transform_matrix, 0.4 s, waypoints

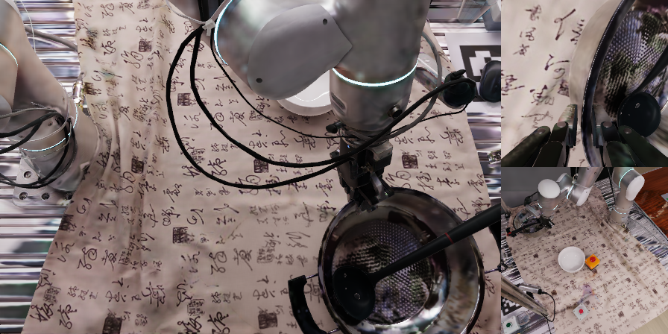R 547 -138 114, 14 -29 -95, 42 -85 32, 13. Camera 361 -347 832, 0 36 -93, 100 0 0
matrix: 0.895 0.424 0.137 0.547 0.446 -0.847 -0.290 -0.138 -0.007 0.321 -0.947 0.114; gripper: 0.013

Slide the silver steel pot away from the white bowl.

matrix: 0.951 0.291 0.101 0.521 0.308 -0.901 -0.307 -0.115 0.002 0.323 -0.946 0.113; gripper: 0.000
